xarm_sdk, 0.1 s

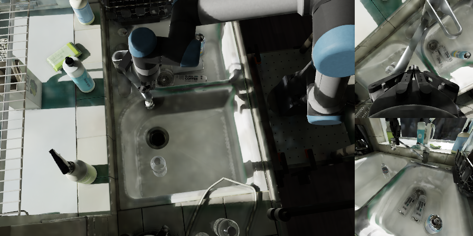R 634 -20 365, 0 0 -100, -59 -81 0, 1. Camera 596 414 1309, -4 -30 -95, -99 13 0
arm.set_servo_cartesian([634.4, -20.2, 364.6, 179.8, 0.0, -36.2])
arm.set_gripper_position(14)

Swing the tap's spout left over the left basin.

arm.set_servo_cartesian([625.0, -26.0, 364.1, 179.8, -0.2, -36.6])
arm.set_gripper_position(1)
